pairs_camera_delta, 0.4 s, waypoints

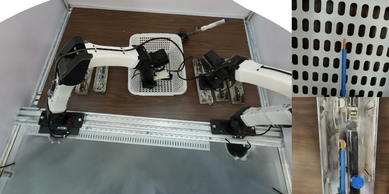R 287 -52 818, -2 20 98, 100 -2 2, 3. L 26 -60 850, 18 38 91, 11 91 -40, 24. Camera 776, 1 -40 -92

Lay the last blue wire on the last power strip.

R: position x=+1 y=+9 z=+6 rotation rx=-0.4 ry=+0.0 rz=-0.6 grip=-3 | L: position x=+0 y=+2 z=+2 rotation rx=-0.1 ry=+0.0 rz=+0.5
